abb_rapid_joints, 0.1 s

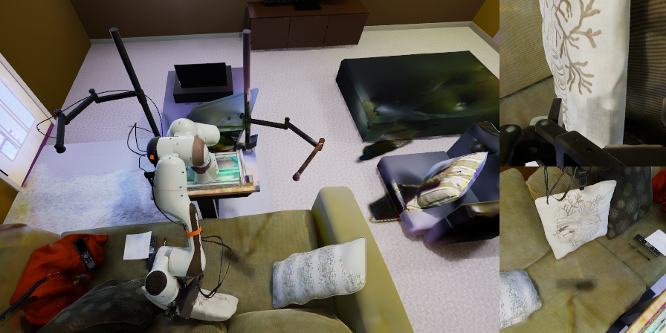R joints -3 38 -5 -92 4 130 102, 688 -83 421, 0 0 -100, 93 -37 0, 87. Camera 905 190 1648, -58 5 -81, 9 100 0
MoveAbsJ [-2.5,37.5,-5.2,-92.3,4.0,129.7,102.3], vmax, fine, tool0;
g_MoveTo 86.8;

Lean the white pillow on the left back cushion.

MoveAbsJ [-2.4,42.2,-5.1,-91.7,4.3,134.5,102.9], vmax, fine, tool0;
g_MoveTo 86.0;
